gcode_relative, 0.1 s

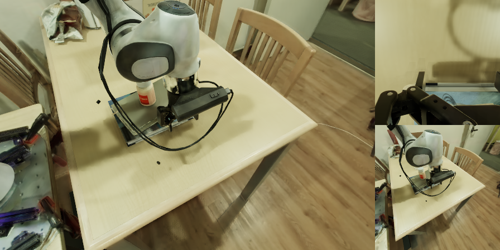R 543 -78 20, 2 -1 -100, -100 1 -2, 89. Camera 358 -422 508, 31 54 -78, 87 -50 0

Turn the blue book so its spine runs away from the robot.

G91 G1 X13.1 Y-5.3 Z15.5 A0.1 B-0.2 C0.1 S88.7
